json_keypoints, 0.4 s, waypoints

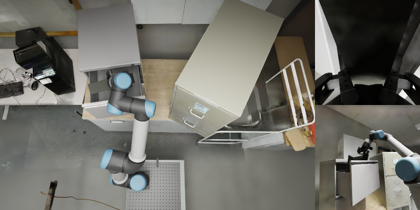R 575 135 699, 32 43 -84, -86 -25 -45, 54. Camera 120 -141 1720, 30 0 -95, 0 -100 0
{"arm": {"points": [537.0, 83.5, 800.5, 606.9, 144.5, 716.0, 543.8, 126.3, 682.7]}}

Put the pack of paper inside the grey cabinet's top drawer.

{"arm": {"points": [598.3, 86.0, 664.5, 617.0, 147.5, 562.0, 585.2, 142.4, 558.2]}}
